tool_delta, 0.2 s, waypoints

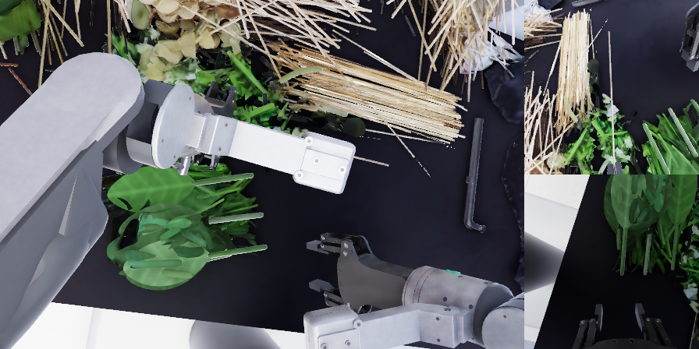R 229 604 -120, -38 92 6, -9 -10 99, 41. L 118 610 47, 44 90 6, -22 17 -96, 2. Camera 715, 25 97 -1, 97 -25 0

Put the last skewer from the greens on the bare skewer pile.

R500500500500500500501 L528476525503500501498
